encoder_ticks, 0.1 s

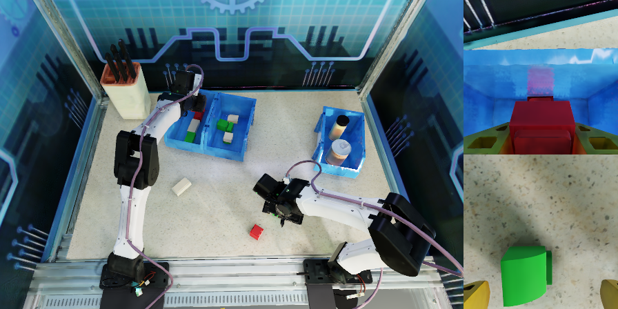R joints 49 84 44 -46 15 68, 185 -156 42, 24 -11 -97, -34 -94 2, 74. L joints -15 137 117 -26 -1 -2, 609 140 106, 67 -17 -72, -25 -97 0, 31. Camera -118 22 918, 51 -2 -86, -2 -100 1
2607,2999,2548,1527,2215,2824,74,1875,3605,3385,1752,2040,2030,31

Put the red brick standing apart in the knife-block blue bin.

2590,3046,2522,1620,2202,2802,74,1873,3635,3348,1837,2035,2031,0
